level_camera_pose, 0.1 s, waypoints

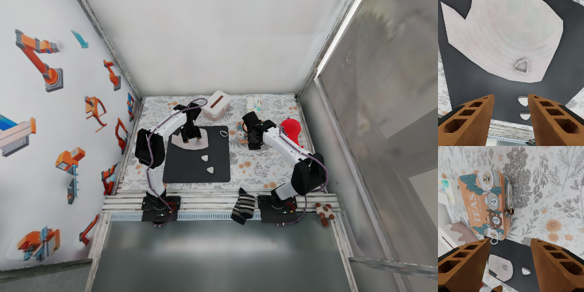R 170 813 480, 5 93 36, 7 36 -93, 59. L -168 860 514, 0 100 -1, 95 1 31, 49. Camera 954, -1 88 48, 100 2 0
R542703370505593536507536407059 L458715378500600499595501531049

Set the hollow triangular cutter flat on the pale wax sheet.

done
